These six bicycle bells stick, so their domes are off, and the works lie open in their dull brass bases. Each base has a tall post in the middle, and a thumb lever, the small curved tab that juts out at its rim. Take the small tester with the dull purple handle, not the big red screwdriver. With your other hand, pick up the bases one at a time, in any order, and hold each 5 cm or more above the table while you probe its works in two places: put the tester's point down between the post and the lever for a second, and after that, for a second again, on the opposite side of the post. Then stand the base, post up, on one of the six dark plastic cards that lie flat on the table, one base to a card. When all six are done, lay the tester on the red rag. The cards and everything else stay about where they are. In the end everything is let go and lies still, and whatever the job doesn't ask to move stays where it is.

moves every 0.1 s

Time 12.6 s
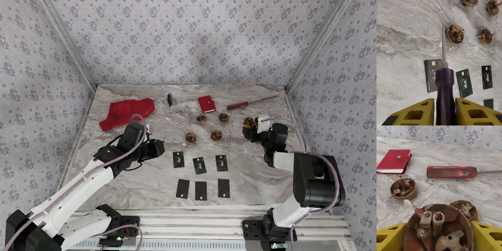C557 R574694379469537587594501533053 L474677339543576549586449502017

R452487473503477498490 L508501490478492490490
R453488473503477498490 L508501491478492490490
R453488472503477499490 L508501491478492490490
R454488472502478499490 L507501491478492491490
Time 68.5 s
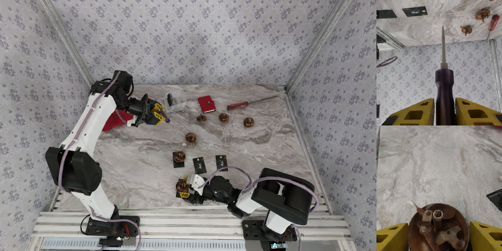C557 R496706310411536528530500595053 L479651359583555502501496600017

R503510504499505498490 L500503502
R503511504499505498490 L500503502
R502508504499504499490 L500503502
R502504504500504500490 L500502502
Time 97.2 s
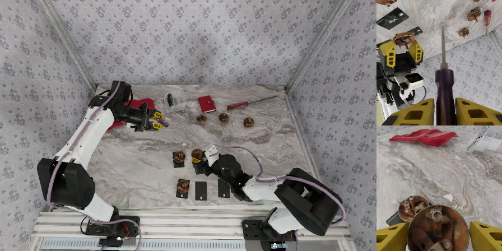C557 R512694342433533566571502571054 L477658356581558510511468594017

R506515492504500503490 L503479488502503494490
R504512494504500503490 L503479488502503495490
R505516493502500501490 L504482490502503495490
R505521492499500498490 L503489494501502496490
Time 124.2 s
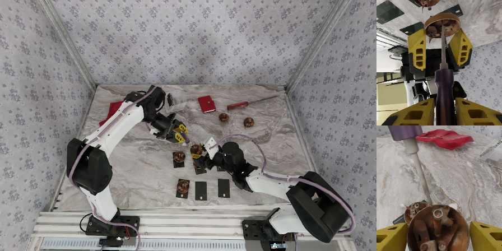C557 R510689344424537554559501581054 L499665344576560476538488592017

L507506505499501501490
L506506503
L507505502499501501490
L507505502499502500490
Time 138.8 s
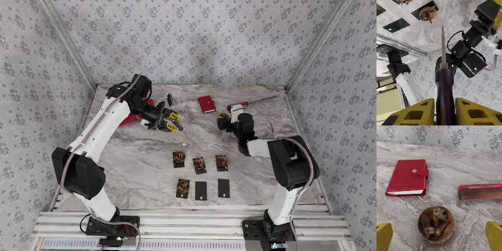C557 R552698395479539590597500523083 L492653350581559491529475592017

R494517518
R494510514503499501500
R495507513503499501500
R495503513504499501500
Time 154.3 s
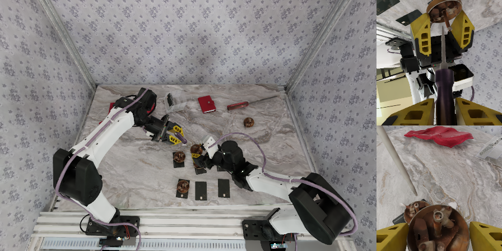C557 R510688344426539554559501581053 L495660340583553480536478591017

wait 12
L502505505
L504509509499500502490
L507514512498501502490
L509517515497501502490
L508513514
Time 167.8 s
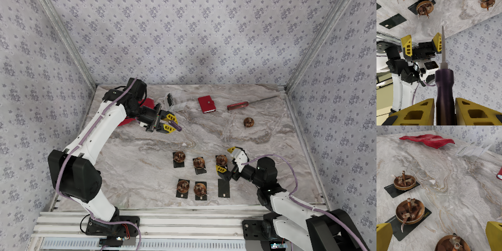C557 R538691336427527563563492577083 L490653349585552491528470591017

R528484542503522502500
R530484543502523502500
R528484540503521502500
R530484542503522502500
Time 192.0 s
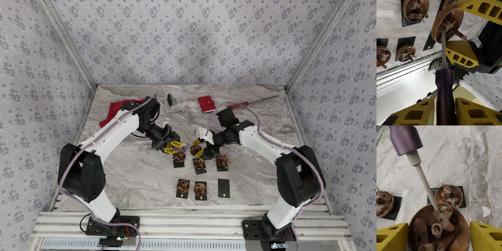C557 R509688343420559490493506600053 L492670334576559473565435540017

R503505502501502497490 L480464500519499495490
R508505496502503497490 L479477519521501495490
R513505491503504497490 L480490532523503496490
R515506488503504497490 L485494532521504497490
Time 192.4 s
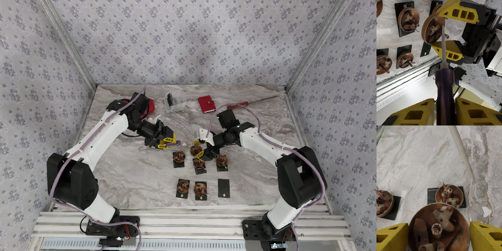C557 R510689341420559491492505600053 L487665339579559483561426529017

R522502481507506498490 L487496535522505498490
R528501477510508499490 L488497537523506498490
R532502474511509499490 L487496539524506498490
R534501477512511500490 L484497541525505499490
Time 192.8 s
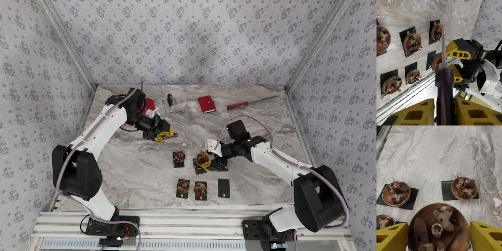C557 R517688332418557498495497600053 L484667348580559489560422516017

R534502479513511500490 L482498540525506500490
R536505476512512499490 L481498540525506500490
R527504485509510498490 L485496531521505500490
R526508485509509498490 L483498532521505501490
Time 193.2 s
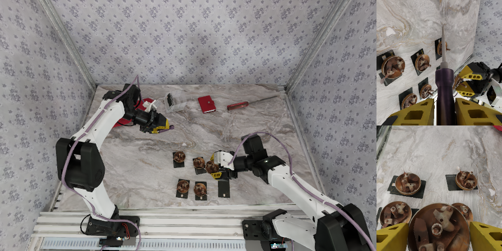C557 R525686323416553510502484599053 L479669357580560495560420501017

R529514483508510498490 L481498536523505501490
R532519479507510498490 L479499539524505501490
R529523481505508498490 L475502541525505502490
R525530483503506497490 L473502542526506503490
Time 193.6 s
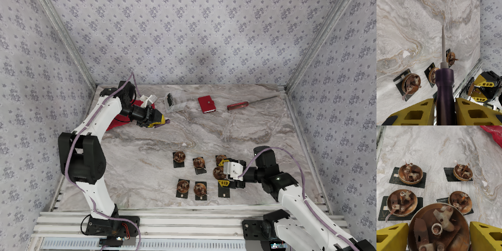C557 R533688317416550521510476597053 L474672366580560501559421486017

R521534483499504496490 L475500539525506503490
R516535484495502496490 L472502539526506504490
R512532487493501497490 L470503538526506505490
R510533487490500497490 L471502536525506505490
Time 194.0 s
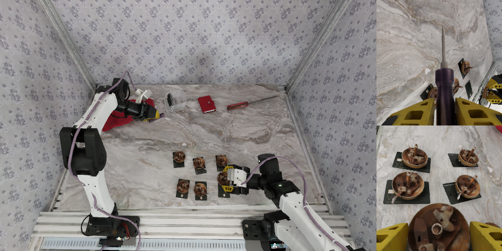C557 R537696314418552523512477597053 L466676376579560509560426469017

R507534488486500496490 L468503538525506505490
R505532491483500496490 L467504538526506506490
R504528493483500496490 L468504535525506506490
R504522495485501497490 L466505534525506507490
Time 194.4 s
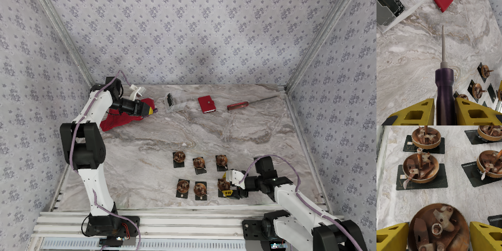C557 R538705311419557512511494599053 L459679384578560515560433456017

R503515499489501497490 L463506534525506508490
R502510501491501498490 L464505532524506508490
R502507500494501498490 L461507532524506509490
R502505499496501499490 L461507532524507509490
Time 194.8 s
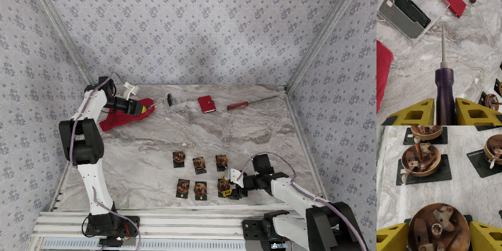C557 R538709311420560506511504599053 L448684393576561523561447441017

R502503499 L462506531523506509490
R502502499 L460507529523506510490
R503502499 L458508526523506510490
R503502499 L459508525522506511490
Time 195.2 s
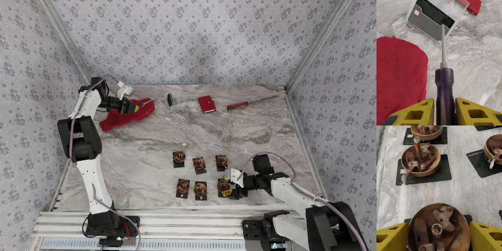C557 R538709311420560507511504599053 L438689400573561530560462430017

R502502499 L457509525522506511490
R501502498 L459509523521506511490
R501502498 L462507521520506511490
R501502498 L467505517517505510490
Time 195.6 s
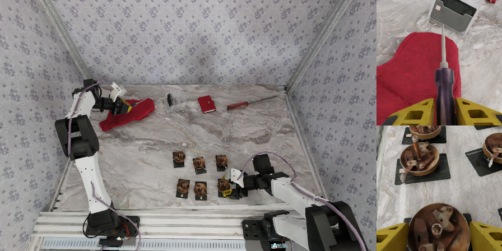C557 R539709311420560507512505599053 L428694404571561535559475423017

R501502498 L472502516515504509490
R501501499 L476500514513504508490
L478499513512503507490
L480499512510502506490
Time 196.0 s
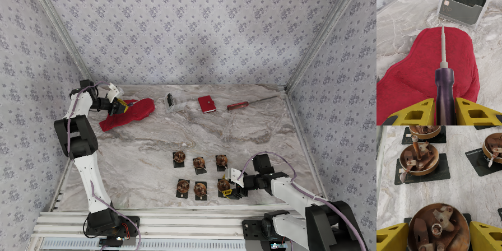C557 R539709311420560507512505599053 L423696407569561538557487419017

L480499510509501505490
L481498510509501505490
L481498510508501505490
L482498511508501505490
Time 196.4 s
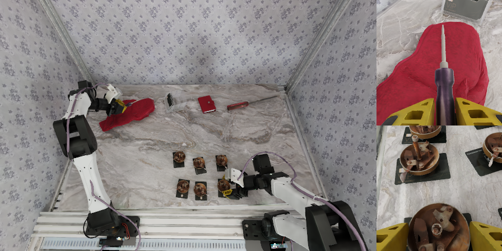C557 R539709311420560506512505599053 L420697409568561540556492418017

L484497510507501504490
L487497507506500504490
L488495506505500503490
L489495505505500503490
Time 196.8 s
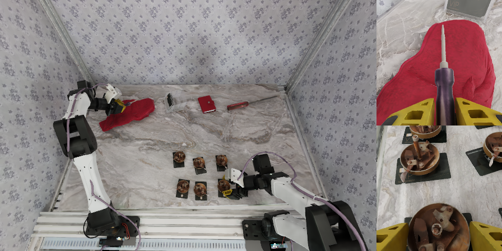C557 R539709311420560506512505599053 L419698409568561541555494417017

L490495505504500503490
L490495505504499502490
L491495504503499502490
L494497503
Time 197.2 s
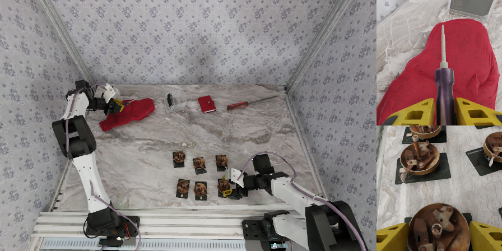C557 R539709311420560506512505599053 L417697410567561543556497417017

L497497502
L500499501
hold
L501502499
L501502499
L501502499
L501502499
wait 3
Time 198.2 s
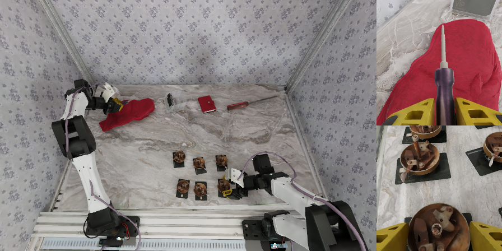C557 R539709311420560506512505599053 L416696411566561544556499417017

R500500500500500499515 L501506499
R500500500500500499515 L501511499497500499490
R500498500503500500512 L501519499496500499490
R500496499504500500500 L501524499495500498490
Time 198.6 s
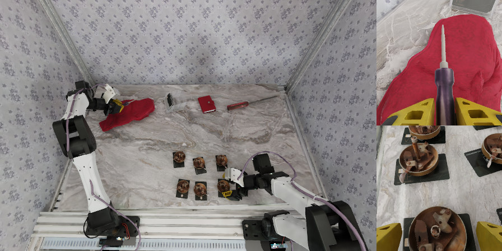C557 R539708312420560507512504599066 L416700411567561542556496417017

R500490499510500501500 L500522500496500499490
R501485498514500501500 L500516500497500499490
R501481496519500502500 L500510501
R501482494520500502500 L500506502499500499490
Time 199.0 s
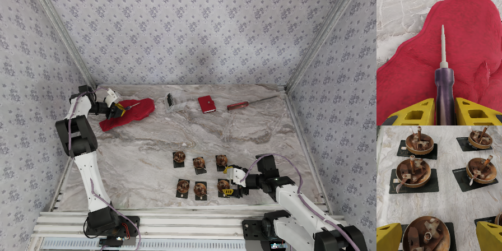C557 R538700313419555518512486598066 L416707410568562539556491418017

R502483492518500502500 L500502503
R503483493516500501500 L500500503
R505485490507500500500 L501497502
R507488488499500499500 L500495501
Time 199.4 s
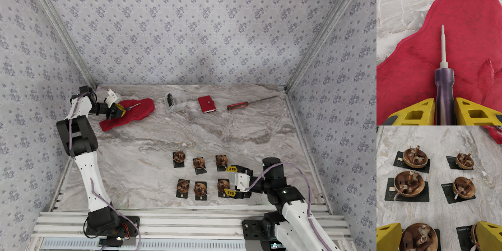C557 R539692312418549528512468594066 L416708410568563539556491418017

R510488486488500498500 L500495502
R510485485483499498500 L500496501
R507489484484498499500 L501496501
R505494480483497499500 L501498500
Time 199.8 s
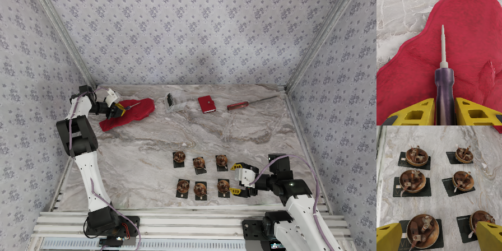C557 R543688311420555524514479597066 L416708411567562539556492417017

R503496479483497500500
R503493482485498501500
R502493484486498501500
R501495486490498502500
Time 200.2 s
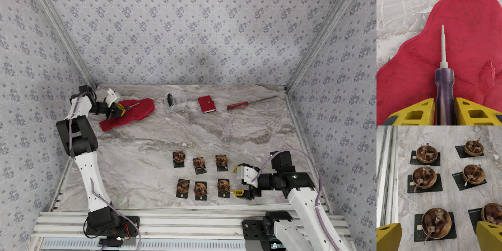C557 R545686308421560516513491599066 L416708411567562539556492417017

R500495487491498502500
R501494488491498502500
R501492488490498502500
R500492490491499502500
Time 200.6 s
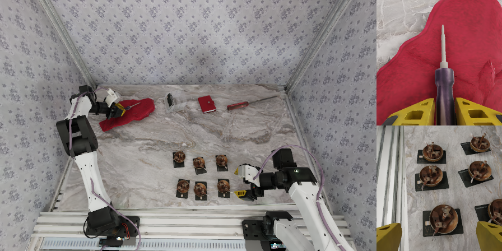C557 R546685307422562511513498599066 L416708411567562539556492417017

R499495490493499502500
R498497491495499502500
R498498493496499502500
R498498495498499502500
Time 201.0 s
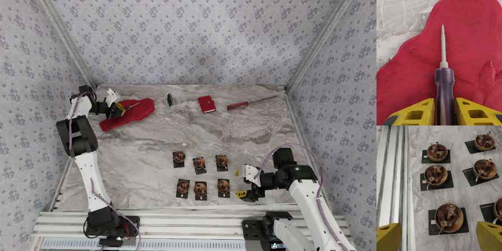C557 R546684305422562508512502599066 L416708411567562539556492417017

R498498495498499502500
R498498496
R498498498
R498498499
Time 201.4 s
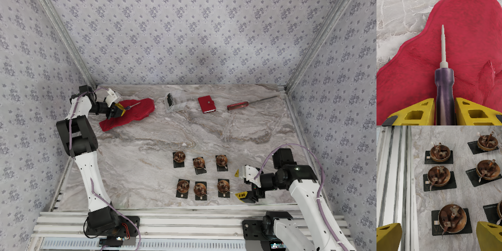C557 R546684304421561507511504599066 L416708411568562539556492417017

hold
hold
L500499500500500500520
L500499500500500500520
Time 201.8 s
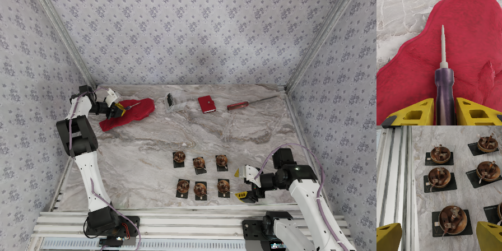C557 R546684304421561507511504599066 L416708411568562539556492417027

L500499500500500500517
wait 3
L500497500
L500495500501500501500
L500488500502500501500
L499481500503500502500
L499472496505500502500
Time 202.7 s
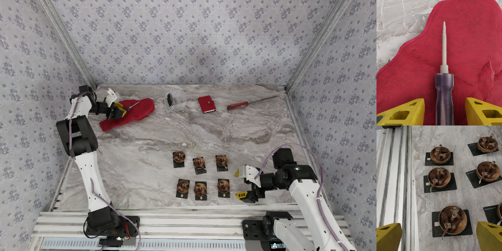C557 R546684304421561507511504599066 L416707411568562540556492417036

L500462493506500503500
L501456487505500503500
L501456484505500502500
L501465481503500501500
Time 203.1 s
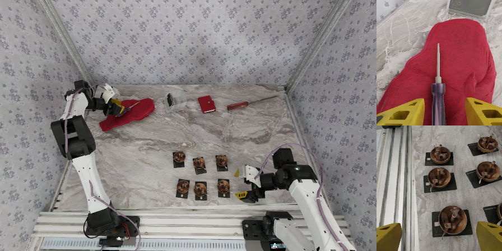C557 R546684304421561507511504599066 L417695408567561543556497417036

L501474478
L499484483
L499491488
L499495492
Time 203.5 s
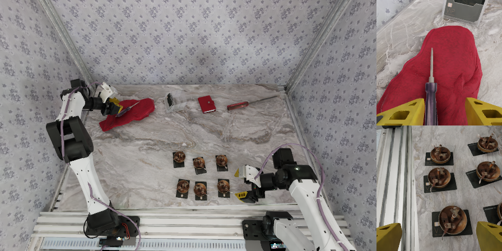C557 R546684304421561507511504599066 L417691405567561543556497417036

L500496493
L500496493
L499495493
L499495495
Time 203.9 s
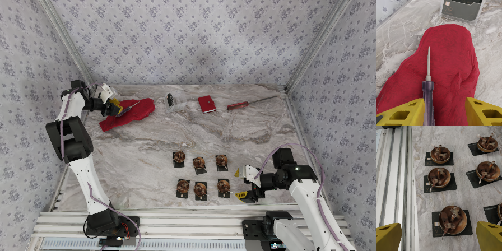C557 R546684304421561507511504599066 L417691404567561543556496417036

L499495497
L499497499
hold
hold
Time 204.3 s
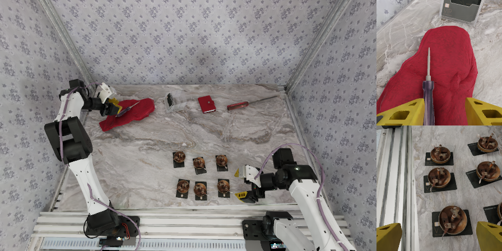C557 R546684304421561507511504599066 L417689404567561543556498417036

hold
hold
hold
hold
